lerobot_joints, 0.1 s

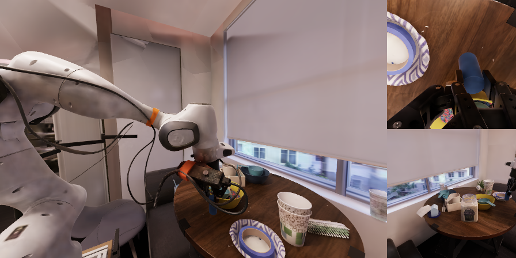R joints -2 -22 -12 -138 4 126 -44, 462 -97 116, 19 10 -98, -49 87 0, 29. Camera 216 -455 401, 43 90 -7, 90 -44 -2
{"j1.pos": -2.0, "j2.pos": -21.8, "j3.pos": -12.3, "j4.pos": -137.7, "j5.pos": 3.5, "j6.pos": 125.6, "j7.pos": -44.2, "grip.pos": 33}

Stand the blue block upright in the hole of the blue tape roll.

{"j1.pos": -1.8, "j2.pos": -15.1, "j3.pos": -15.9, "j4.pos": -131.2, "j5.pos": 5.2, "j6.pos": 124.6, "j7.pos": -50.6, "grip.pos": 1}
